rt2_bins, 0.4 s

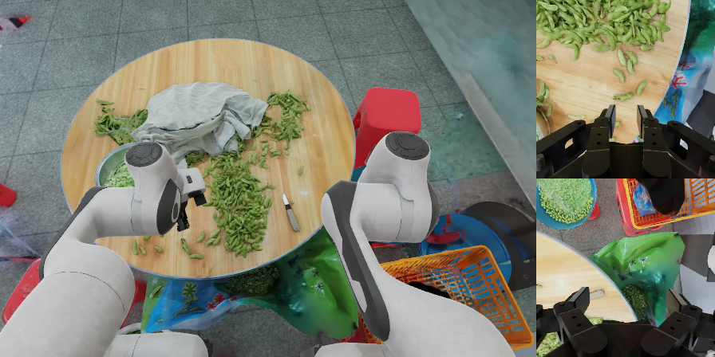R 325 -226 304, 0 1 -100, -100 0 0, 85. L 353 234 220, 1 1 -100, -91 -42 -1, 26. Camera 6 -21 1063, 50 3 -87, 4 -100 -1

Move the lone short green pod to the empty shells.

0 128 128 128 128 128 128 0 136 127 81 129 128 164 178
